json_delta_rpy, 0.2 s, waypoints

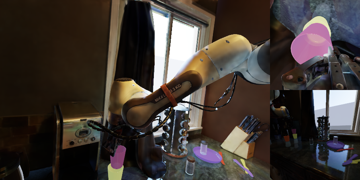R 576 365 179, 22 -2 -97, -47 87 -13, 3. Camera 52 587 523, 86 -51 -9, -50 -86 8

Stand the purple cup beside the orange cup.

{"arm": {"position": {"x": -44.3, "y": -35.5, "z": 15.6}, "rotation": {"roll": 0.2, "pitch": -0.2, "yaw": 0.8}, "grip": 0.01}}
